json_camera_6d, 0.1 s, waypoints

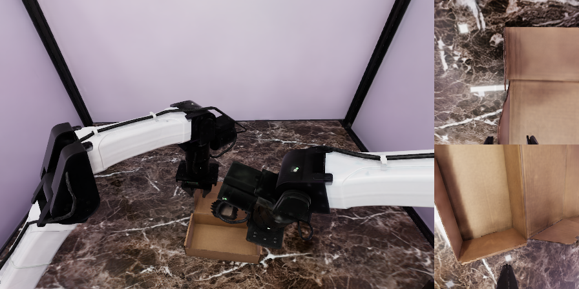R 93 183 512, -5 48 88, 26 -84 48, 0. L -53 134 621, -5 76 64, 99 10 -4, 26. Camera 580, -1 -76 -65
{"right": {"position": [0.093, 0.183, 0.512], "rotation": [-0.965, -0.248, 0.084, 0.258, -0.841, 0.476], "gripper": 0.000}, "left": {"position": [-0.053, 0.134, 0.621], "rotation": [0.098, -0.637, 0.764, 0.994, 0.100, -0.044], "gripper": 0.026}}

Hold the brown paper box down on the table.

{"right": {"position": [0.066, 0.203, 0.531], "rotation": [-0.983, -0.178, 0.040, 0.176, -0.862, 0.475], "gripper": 0.000}, "left": {"position": [-0.053, 0.139, 0.627], "rotation": [0.117, -0.638, 0.761, 0.992, 0.107, -0.064], "gripper": 0.026}}
